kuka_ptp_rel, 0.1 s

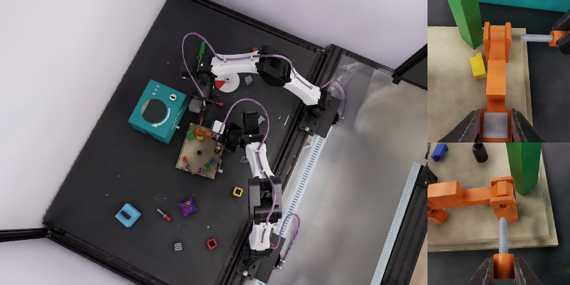R joints 14 136 106 -63 -51 -82, 401 -73 52, -21 74 -64, 98 14 -16, 12. L joints -61 118 75 -24 -46 -60, 316 -22 54, 75 11 -65, 15 -99 1, 19. Camera 192 275 1369, 9 -20 -98, -90 -43 0

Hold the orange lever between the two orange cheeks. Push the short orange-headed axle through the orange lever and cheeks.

R: PTP_REL {A1 0.10, A2 -0.04, A3 -0.02, A4 0.14, A5 0.00, A6 0.18}
R: GRIP(0.0)
L: PTP_REL {A1 0.01, A2 0.17, A3 0.01, A4 0.04, A5 0.02, A6 0.09}
L: GRIP(0.0)
